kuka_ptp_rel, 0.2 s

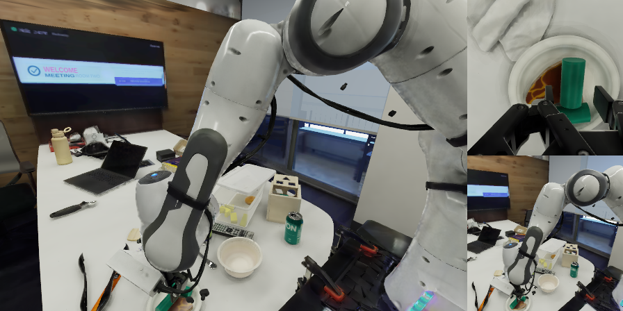R joints 43 48 -3 -113 7 161 103, 451 371 72, 0 0 -100, 94 35 0, 47. Camera 43 505 609, 71 -62 -34, -65 -76 3

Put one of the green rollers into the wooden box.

PTP_REL {A1 -0.08, A2 0.10, A3 0.09, A4 0.10, A5 -0.20, A6 0.00, A7 0.18}
GRIP(47.6)
